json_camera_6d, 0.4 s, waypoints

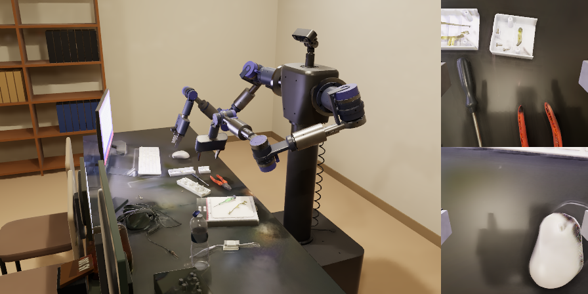R -271 -21 2328, -36 91 23, -27 -33 90, 90. L -69 54 2104, -17 61 78, 95 -11 29, 90. Camera 890, 0 -94 -34
{"right": {"position": [-0.271, -0.021, 2.328], "rotation": [-0.895, -0.259, -0.362, -0.268, -0.334, 0.903], "gripper": 0.090}, "left": {"position": [-0.069, 0.054, 2.104], "rotation": [-0.257, -0.787, 0.561, 0.952, -0.106, 0.288], "gripper": 0.090}}

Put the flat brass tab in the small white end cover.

{"done": true}
